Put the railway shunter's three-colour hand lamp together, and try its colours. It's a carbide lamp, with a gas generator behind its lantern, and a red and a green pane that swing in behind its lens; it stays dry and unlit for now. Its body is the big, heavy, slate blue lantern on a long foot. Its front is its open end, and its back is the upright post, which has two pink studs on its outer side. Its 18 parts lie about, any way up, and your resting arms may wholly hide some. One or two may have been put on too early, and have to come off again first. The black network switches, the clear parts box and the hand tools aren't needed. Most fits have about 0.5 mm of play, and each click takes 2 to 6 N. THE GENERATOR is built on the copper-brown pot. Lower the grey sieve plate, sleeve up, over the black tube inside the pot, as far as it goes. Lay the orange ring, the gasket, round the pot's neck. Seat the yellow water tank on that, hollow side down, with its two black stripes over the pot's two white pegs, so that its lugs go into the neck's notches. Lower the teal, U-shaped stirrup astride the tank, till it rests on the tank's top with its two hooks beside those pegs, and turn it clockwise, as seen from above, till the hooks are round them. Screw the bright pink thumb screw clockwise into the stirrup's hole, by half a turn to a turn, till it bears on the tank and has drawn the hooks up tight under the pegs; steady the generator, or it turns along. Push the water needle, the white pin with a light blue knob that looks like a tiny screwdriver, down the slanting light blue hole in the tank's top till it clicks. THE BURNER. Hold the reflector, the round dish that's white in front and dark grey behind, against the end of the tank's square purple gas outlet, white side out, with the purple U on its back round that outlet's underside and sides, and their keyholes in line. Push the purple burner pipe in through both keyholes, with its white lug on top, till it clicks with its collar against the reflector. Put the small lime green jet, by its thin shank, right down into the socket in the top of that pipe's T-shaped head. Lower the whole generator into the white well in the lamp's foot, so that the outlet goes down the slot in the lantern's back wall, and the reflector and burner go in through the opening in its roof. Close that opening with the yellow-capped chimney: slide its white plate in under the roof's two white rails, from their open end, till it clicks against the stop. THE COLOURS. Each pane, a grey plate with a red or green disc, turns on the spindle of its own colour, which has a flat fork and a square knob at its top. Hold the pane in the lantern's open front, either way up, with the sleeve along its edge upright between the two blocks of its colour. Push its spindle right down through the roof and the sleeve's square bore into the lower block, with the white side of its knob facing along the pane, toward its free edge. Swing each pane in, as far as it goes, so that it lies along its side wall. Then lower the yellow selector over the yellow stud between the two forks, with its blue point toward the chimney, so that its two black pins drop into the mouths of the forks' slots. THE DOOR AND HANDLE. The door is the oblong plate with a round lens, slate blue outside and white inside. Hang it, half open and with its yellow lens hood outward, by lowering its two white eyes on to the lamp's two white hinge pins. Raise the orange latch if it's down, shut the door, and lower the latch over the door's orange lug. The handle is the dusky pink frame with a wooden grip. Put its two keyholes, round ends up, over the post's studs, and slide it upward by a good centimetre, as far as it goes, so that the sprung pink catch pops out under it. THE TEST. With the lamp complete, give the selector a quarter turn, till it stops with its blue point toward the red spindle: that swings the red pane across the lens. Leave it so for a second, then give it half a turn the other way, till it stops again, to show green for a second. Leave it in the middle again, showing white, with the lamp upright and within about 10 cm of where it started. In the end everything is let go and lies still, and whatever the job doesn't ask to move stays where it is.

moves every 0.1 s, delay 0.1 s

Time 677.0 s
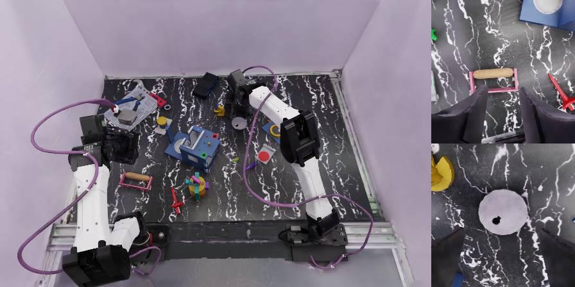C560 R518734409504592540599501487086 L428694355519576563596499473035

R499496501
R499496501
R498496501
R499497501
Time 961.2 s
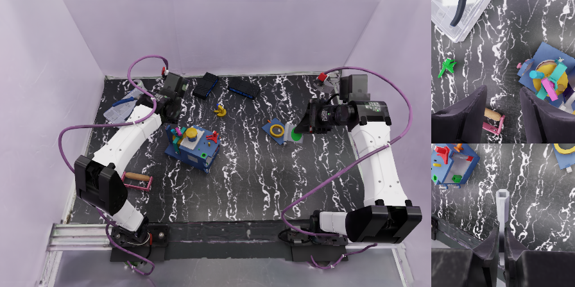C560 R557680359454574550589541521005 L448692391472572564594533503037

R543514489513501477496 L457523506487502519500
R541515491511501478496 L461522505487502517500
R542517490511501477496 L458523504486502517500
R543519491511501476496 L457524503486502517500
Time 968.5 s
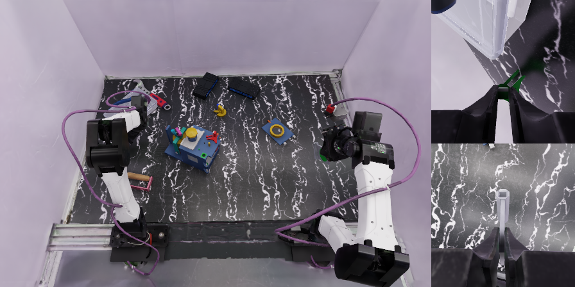C560 R581697349487576563597498523005 L391736388436575519565565460011

L498470505504499501490
L498476505504499501490
L498481504503499501490
L498482504503499501490
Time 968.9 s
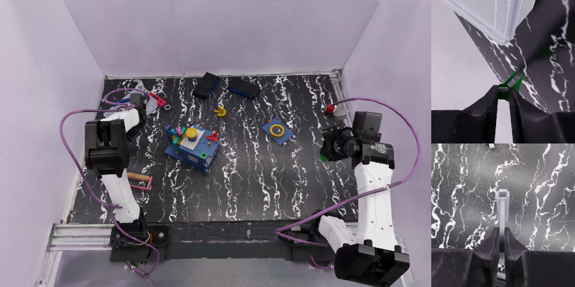C560 R581697349487576563597498523005 L391733388437575518565565459011

L498482505504499501490
L498483505504499501490
L498486505504499501490
L499492502
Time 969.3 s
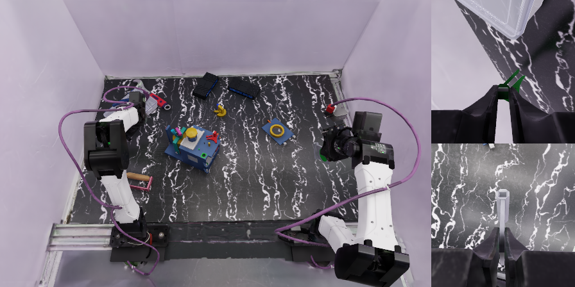C560 R581697349487576563597498523005 L391730389437575520565565461011

hold
L499502498
L499502499
L499502499
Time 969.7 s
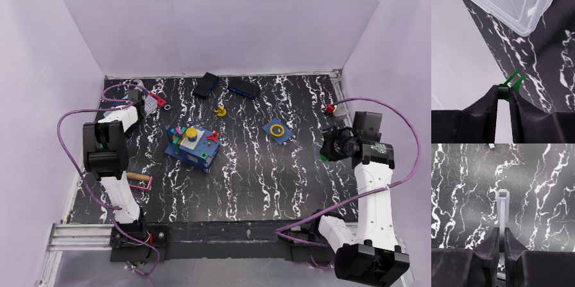C560 R581697349487576563597498523005 L391728390436574521565566462011

L499502499
L499502499
L499502499
L499502499
L499502499
L500502499
L500502499
L500502500
R496490502501499501496 L508494505500503498490
R493479504502497502496 L515485511500505495490
R483477510504492504496 L526478518501510491490
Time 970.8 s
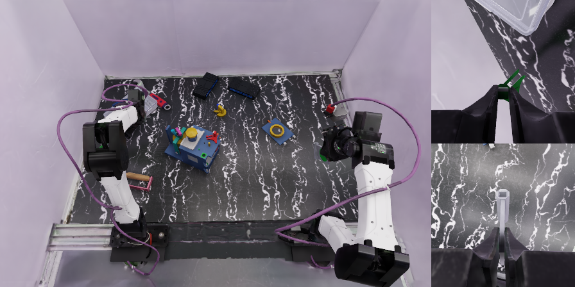C560 R581697349486577563597498523005 L391728390436574520565566462011

R474476518508488506496 L535472526502513487490
R469484519509486507496 L540474526501516485490
R463489522510484508496 L544474524500518484490
R461491525512484508496 L546474521499520483490
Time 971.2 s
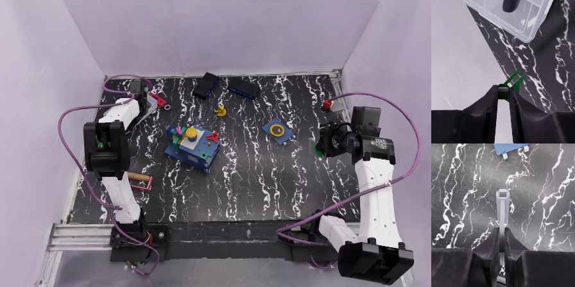C560 R576693352479574564595501531005 L396722395442577526566563460011

R463495523511485508496 L542476517499519485490
R461501521511484509496 L546475515499520484490
R459502521511484510496 L548473514499521483490
R462501519511485509496 L544475512500520485490
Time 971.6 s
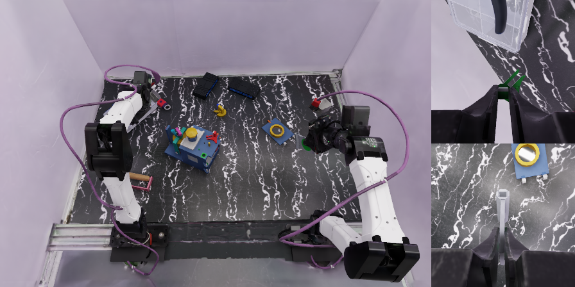C560 R566694357463566565588504547005 L408716402457584533567554450011

R459500517511484510496 L547473511500521484490
R457500515512483510496 L549473508500523484490
R461500512511485509496 L546475507500521485490
R457502509510483510496 L549472506501522484490
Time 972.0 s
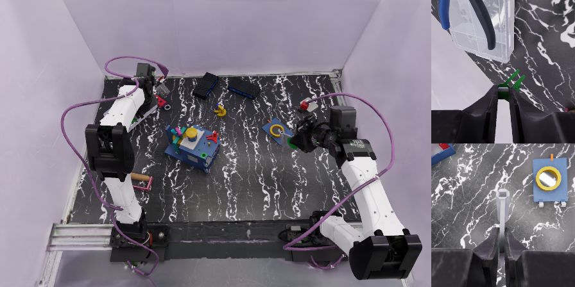C560 R555697360448558563580506560005 L419711405473588538565546440011

R456503508511483510496 L552471504501523484490
R460502506510484510496 L547472502501521485490
R458505502510483510496 L550469500502523485490
R456504500511482511496 L552468497502524484490
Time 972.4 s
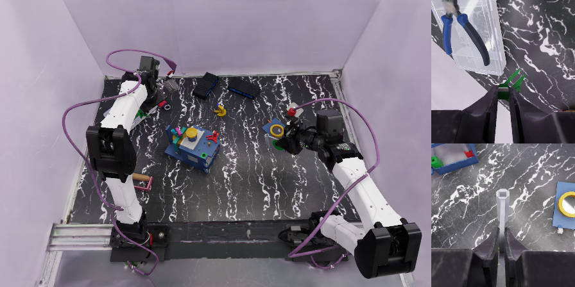C560 R544702361435551557569508572005 L429705407488590541560540430011

R459503499510484510496 L547471496502522485490
R458505494509483510496 L549468494502523484490
R458504492510483510496 L550468492502523484490
R460504491510483510496 L548469491502522485490
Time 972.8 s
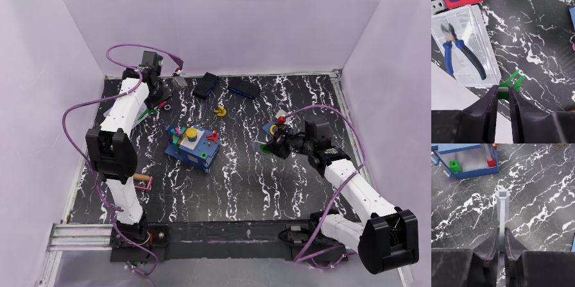C560 R534707359424543548556508582005 L439700406504591542553534422011

R460508487509483510496 L550468489502523485490
R461508486509484510496 L550468486502523485490
R460509484509483510496 L549468485502523484490
R458511484509484510496 L549468482503523484490
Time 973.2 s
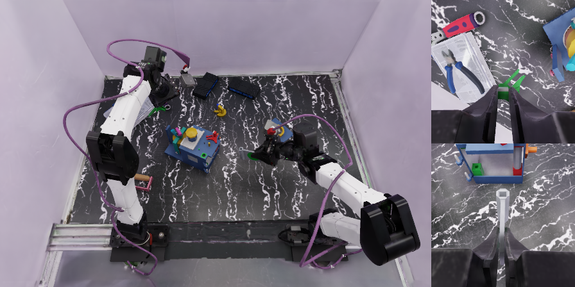C560 R525712355415536539544507590005 L448695405516590541545530416011

R457511487509486510496 L549467480503524483490
R457511488509488510496 L549466478503524483490
R468501494508492509496 L540470483503520486490
R469496502508496508496 L542469479502521485490
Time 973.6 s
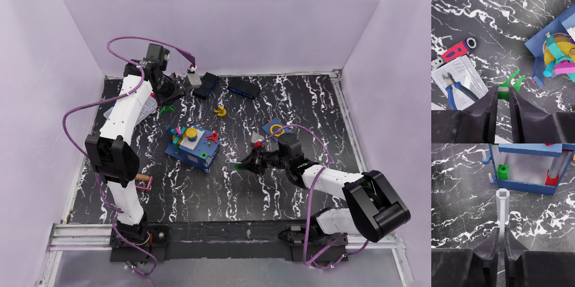C560 R512722348408531524527508596005 L459689400533587537533526409011

R468494509508498507496 L545468475502523484490
R468497509506499506496 L544469474502522484490
R473496511505501505496 L547467469502524483490
R477486515506502506496 L548465465501525481490
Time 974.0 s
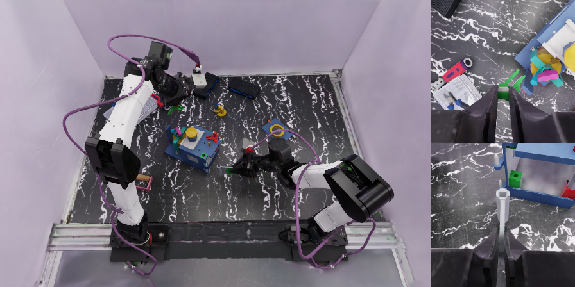C560 R505727347406528519522507597005 L467684396544584531523523405011

R480480516507503506496 L543466467501523482490
R479482515506502505496 L544467462500524481490
R479487514505502504496 L544468457499525481490
R481489513504502504496 L541470458499523482490
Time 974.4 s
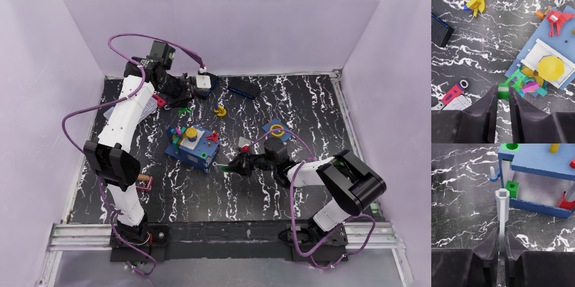C560 R502726349406526521523505597005 L474679390555580524512521403011

R485489512504502503496 L540473453497524481490
R489488510504502503496 L538476449496523481490
R490486509504502504496 L534479450495522482490
R490487507504501503496 L528492445490520484490
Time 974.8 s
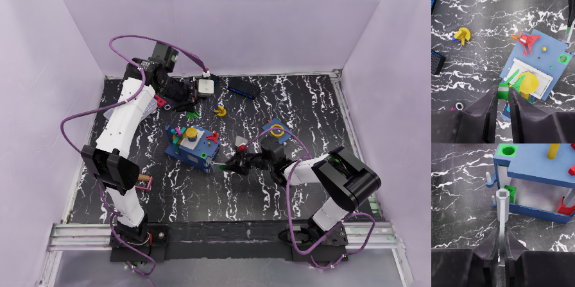C560 R500726351406526521523505597005 L481675381566574513499518402011

R491488507503501503496 L523501446488518486490
R491488507503501503496 L519509448486516488490
R492490506503501503496 L517506454487514488490
R495494504 L514505461488511490490
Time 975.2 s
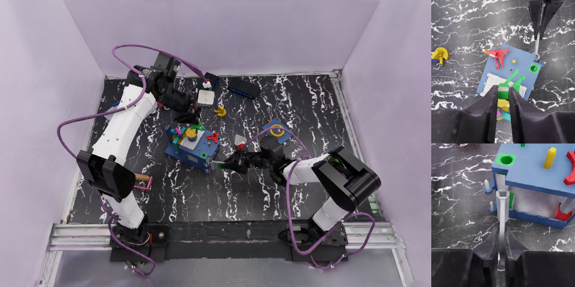C560 R498724352405524522523503597005 L485676367572570498488510401011

R498498502 L512504467490509491490
L511502471492508491490
L511499473493508491490
L512495477495507491490
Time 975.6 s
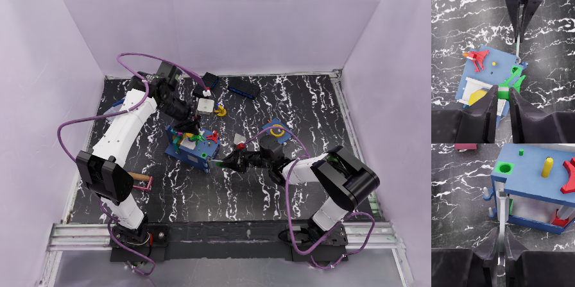C560 R497723353405522523524502597005 L485681362571569490486501401011

L512495481496507491490
L513497482496506491490
L513499484497506491490
L514499486498506490490
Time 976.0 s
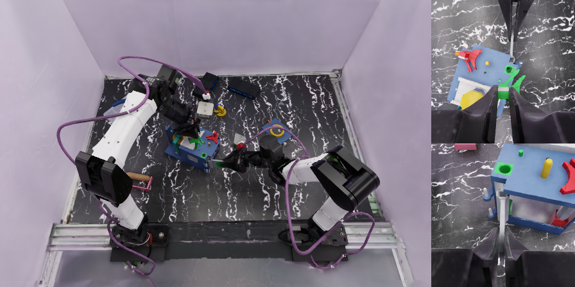C560 R497723353405522523524502597005 L484682360571569488485499401011

L514495488499506490490
L515492490499506489490
L515489490499506489490
L515489489499506490490
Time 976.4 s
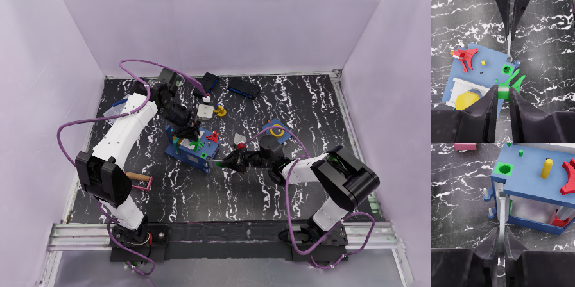C560 R497723353405522523524502597005 L484685359571570487485498401011

L514490489499506490490
L514490489499506490490
L513490490499505490490
L511491491499504492490
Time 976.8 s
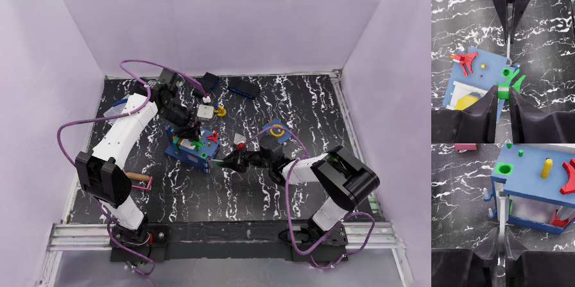C560 R497723353405522523524502597005 L485684358572568486483498401011

L509493494499503494490
L506496496499502496490
L503498498
hold
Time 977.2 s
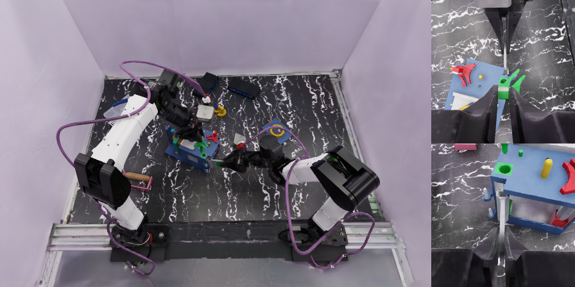C560 R497723353405522523524502597005 L487682356575564484480499402011

hold
L499502501
L499502501
L499502501
L499502501
L499502501
L499502501
L499502501
L499502501
R499500500499500498496 L499501501
R497500501499500497496 L499501501
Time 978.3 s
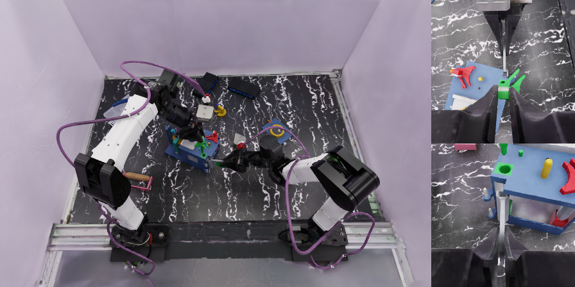C560 R497723353405522523524502597005 L488682356576562483479499402011

R496500502499500497496
R496501500
R496502498 L499501501
R496502497
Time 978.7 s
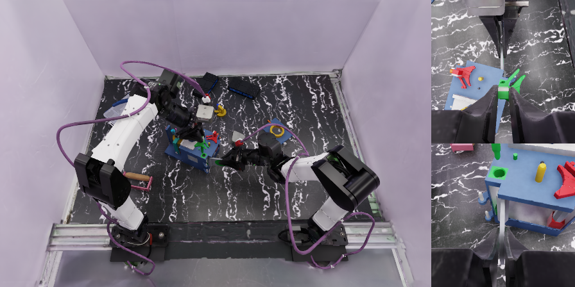C560 R496723354406524523525503597005 L488682356576562483479499402011

R496502498
R497502498
R498501497
R498499497
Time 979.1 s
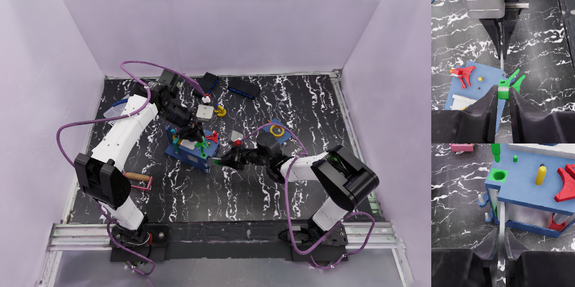C560 R495723354406524523525503597005 L488682356576562483479499402011

R498497497501499500496
R497495497
R498493497502499501496
R497492497502498502496
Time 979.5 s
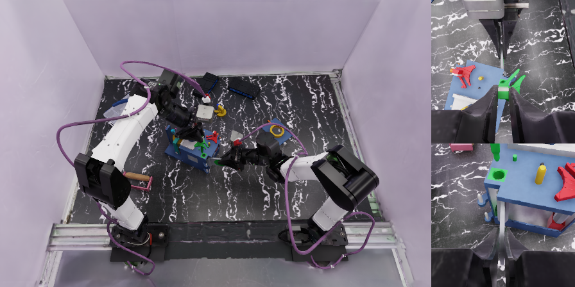C560 R495723354406525523525504597005 L488682356576563483479499402011

R497490498503498502496
R497488498503499502496
R498489499503499502496
R498490498503499502496
R497491498503499504496
R496493498504499505496
R495494498505499507496
R495495498506499508496
R493497499506499509496
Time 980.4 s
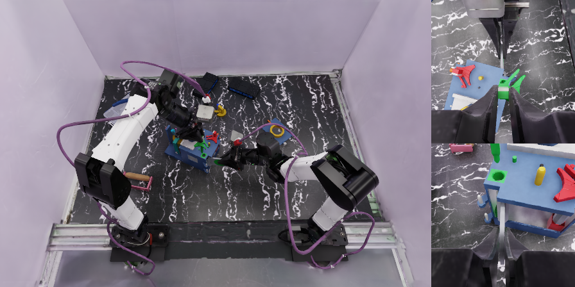C560 R495723355406523523525504597005 L488682356576563483479499402011

R491498498506499509496
R490499498506499509496
R491503498506500508495
R492505498504501505495
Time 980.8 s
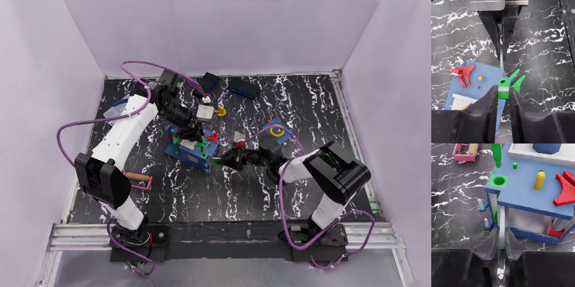C560 R494722355404514522523502597005 L488682356576563483479499402011

R492507498503501502495
R494508498
R495509498
R496509498500502498495
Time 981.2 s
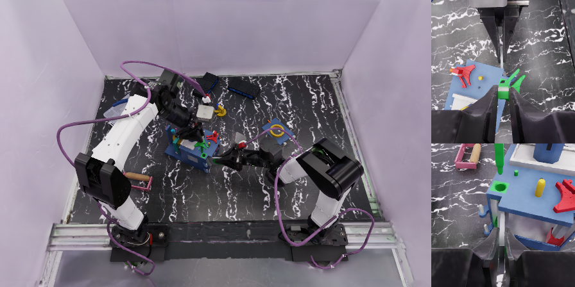C560 R492721355403509522522501598005 L488682356576563483479499402011

R496510498500502498496
R496510498500502497496
R496510498500502497496
R496510498500502497496
R496510498500502497496
R496510498500502497496
R496510498500502497496
R496510498500502497496
R496510498500502497496
R496510498500502497496
R500506499500502500496
R504502500500501503496
R505503498500501505496
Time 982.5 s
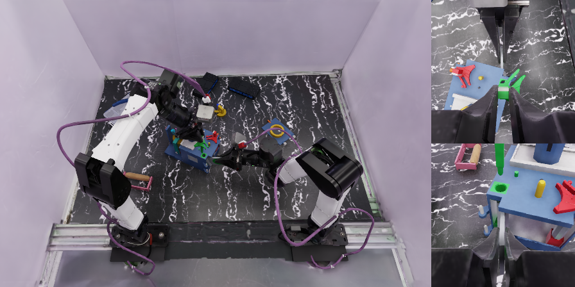C560 R492721355403509522522501598005 L488682356576563483479499402011

R506503497500501506496
R507503496500502507496
R507503496500502507496
R508510494497502505496
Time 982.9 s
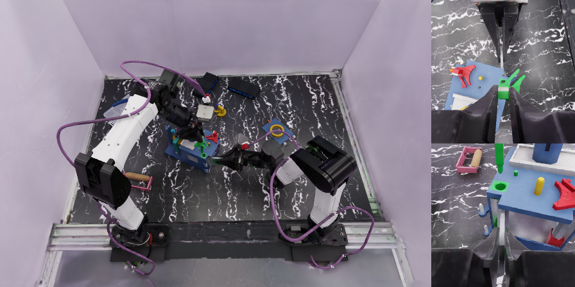C560 R493721355402503522522501598005 L488682356576563483479499402011

R509517493493502502496
R510529491488502498496
R511535489484503496496
R508528489487502497496
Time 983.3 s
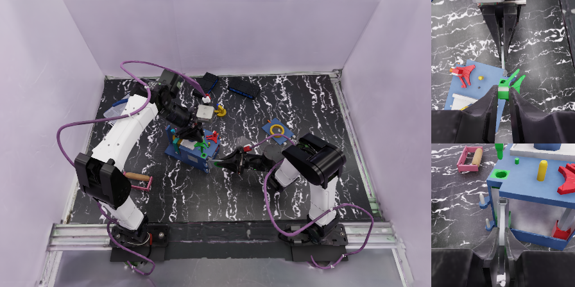C560 R493725354403502523523505597005 L488682356576563483479499402011

R505527489488501496496
R503526491489501495496
R501516493493501497496
R501506494497501499496
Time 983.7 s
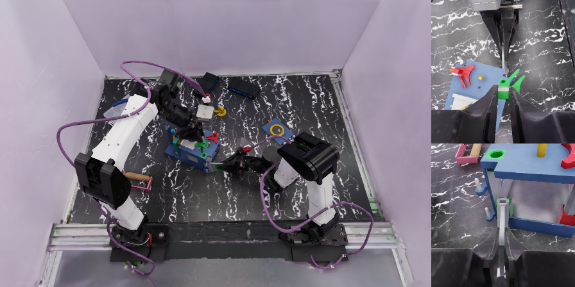C560 R494730354403505524524512596005 L488682356576563483479499402011

R501506495497501499496
R500503495
R500501496498501500496
R500500496
R500498496499501500496
R500496497500501501496
R500494497
R500492498501501501496
R499490498
R499491498
R500491498
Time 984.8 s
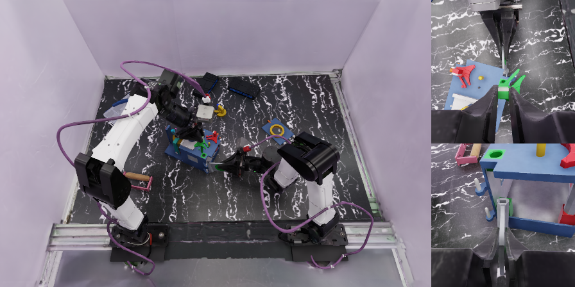C560 R494730354403505524524513596005 L488682356576563483479499402011

R499504496497501500496
R499517495493501498496
R499527494490501496496
R499537493487501495496
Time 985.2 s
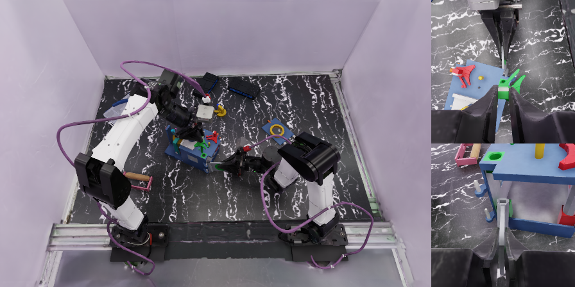C560 R494729354403504524525513596005 L488682356576563483479499402011

R498545492485501492496
R498546493486502492496
R500500500500500500495
R500500500
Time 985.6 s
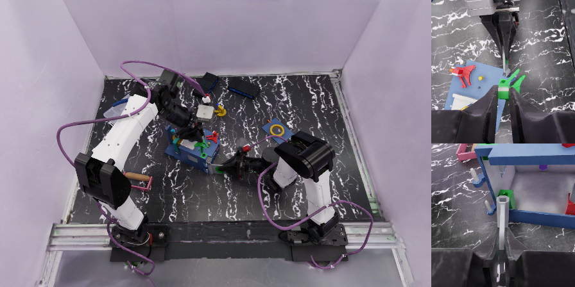C560 R494733353403507523523519595005 L488682356576563483479499402011

R500496500
R500496500
R500495499
R500494499
R500491499503501499496
R500489499504501500496
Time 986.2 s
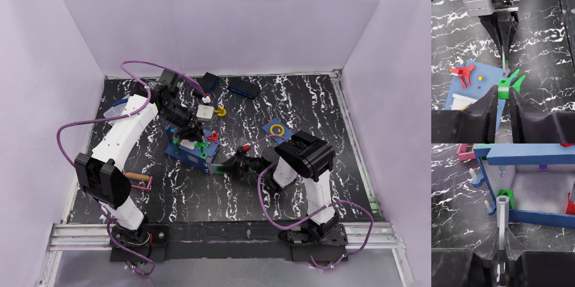C560 R494733353403507522523520595005 L488682356576563483479499402011

R500488499505501500496
R500488498506500500496
R501489497506500500496
R501488497506500500496
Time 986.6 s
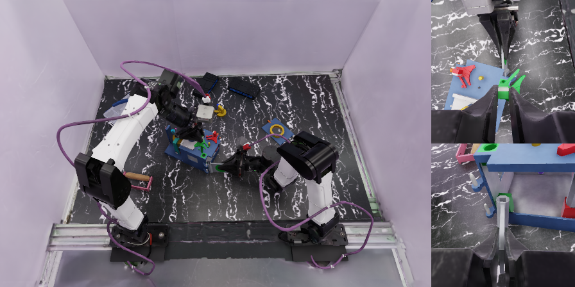C560 R494731353403507523524519595005 L488682356576563483479499402011

R501488496506500500496
R501489496506500500496
R501489495505500500496
R501490495505501500496
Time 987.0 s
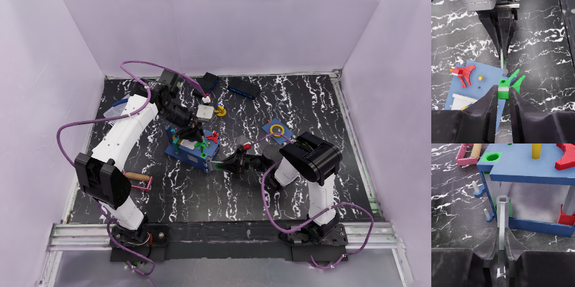C560 R494729354403506523524515596005 L488682356576563483479499402011

R501490494505501500496
R502489494506501500496
R502489495506501500496
R502489495506500500496
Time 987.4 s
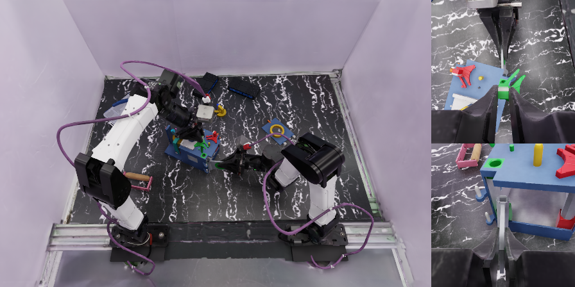C560 R494727354403505524524512596005 L488682356576563483479499402011

R502491495505500500496
R503491494505500500496
R503491494505501500496
R503491493505501500496
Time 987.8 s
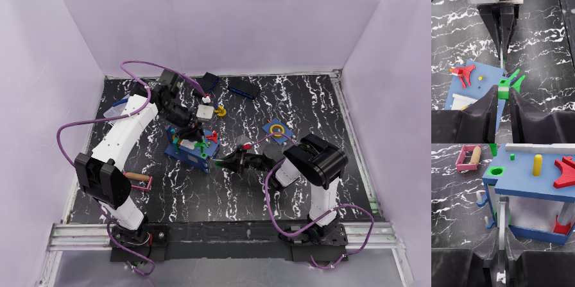C560 R494725355403503524524509597005 L488682356576563483479499402011

R503493493505501500496
R503494493504500499496
R502495494503500499496
R500495494503500499496
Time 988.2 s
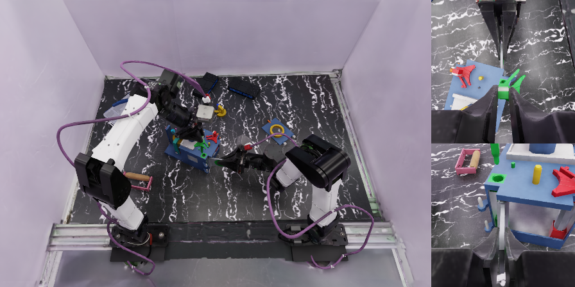C560 R494723355403502525525506597005 L488682356576563483479499402011

R499497495
R497499495
R498499496
R499498497
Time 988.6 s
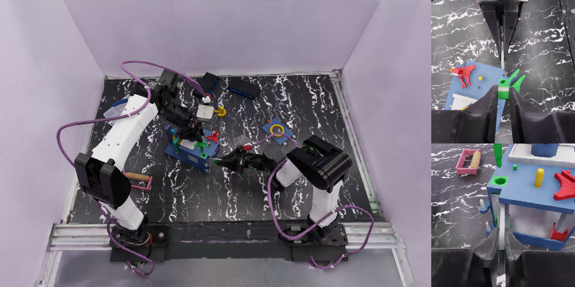C560 R493722354403502524525505597005 L488682356576563483479499402011

R499495498
R500493499503500501496
R499491499504500501496
R499488499504500502496
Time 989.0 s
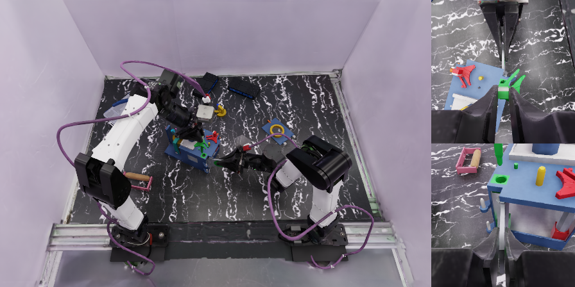C560 R493723354403503525525505597005 L488682356576563483479499402011

R499486499505500502496
R499484500505500503496
R499483500505500503496
R498484500505500503496
R499484500505500503496
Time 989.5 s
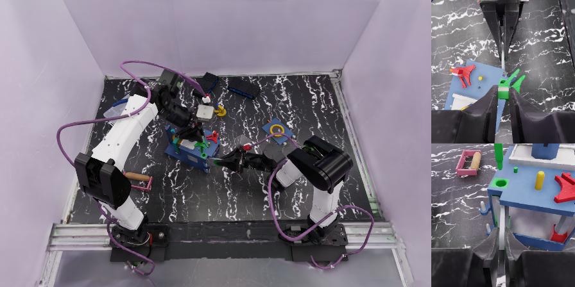C560 R493722354403502525525504597005 L488682356576563483479499402011

R499483500506500503496
R499483500506500503496
R499483500506500503496
R498484500506500504496
